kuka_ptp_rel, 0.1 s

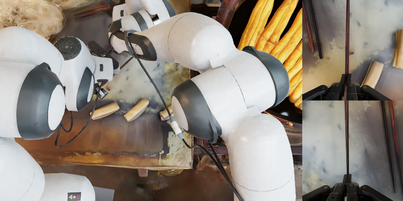R joints 30 42 3 -97 -4 139 -109, 568 115 68, 0 0 -100, 58 82 0, 3. L joints 11 8 -11 -162 -3 174 38, 382 245 69, 8 -4 -100, -56 -83 -1, 7. Camera -21 -5 1228, 32 5 -95, 15 -99 0

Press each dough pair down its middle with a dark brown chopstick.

R: PTP_REL {A1 -1.11, A2 0.81, A3 0.19, A4 1.34, A5 -0.23, A6 -0.59, A7 -1.95}
R: GRIP(0.1)
L: PTP_REL {A1 -3.01, A2 1.00, A3 1.34, A4 1.61, A5 1.23, A6 -0.63, A7 -3.94}
L: GRIP(0.5)
